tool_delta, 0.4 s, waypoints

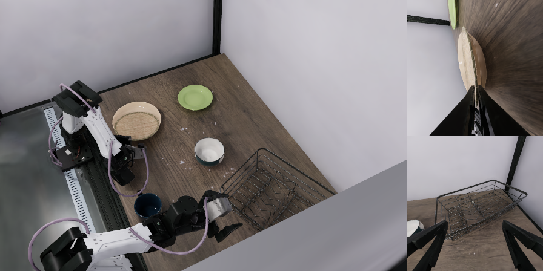R 81 1036 517, 88 28 39, 37 10 -92, 88. L -295 1186 900, 18 44 88, -8 90 -44, 5. Camera 1232, 0 79 61, 100 0 0

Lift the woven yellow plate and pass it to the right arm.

R500500500 L510386429481545506495
